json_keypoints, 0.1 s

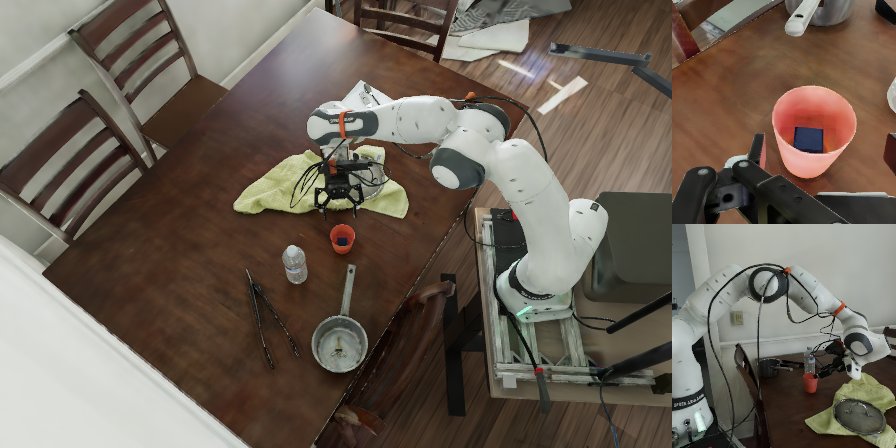R 536 -179 111, -15 82 -55, 98 18 0, 88. Camera 502 484 1363, 3 -46 -89, -100 -7 0
{"arm": {"points": [554.2, -277.3, 177.6, 483.4, -188.6, 111.2, 589.2, -169.4, 111.1]}}

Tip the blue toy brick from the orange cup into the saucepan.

{"arm": {"points": [548.9, -253.9, 145.8, 478.0, -165.3, 79.2, 584.2, -146.0, 79.4]}}
